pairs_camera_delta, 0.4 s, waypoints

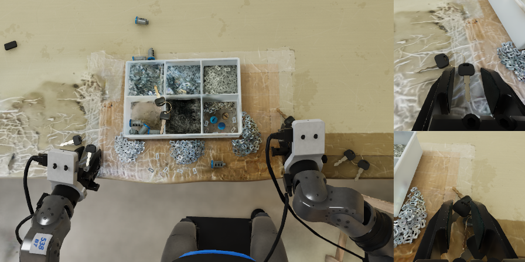R 182 -6 662, -2 -69 72, 100 -6 -3, 21. L -223 44 708, 18 -68 71, 98 16 -10, 33. Camera 695, -6 -21 -98

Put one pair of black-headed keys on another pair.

R: position x=+2 y=-21 z=+13 rotation rx=+1.7 ry=+0.6 rz=-0.3 grip=-6 | L: position x=-1 y=+2 z=+2 rotation rx=-0.7 ry=-0.1 rz=-0.1 grip=+1
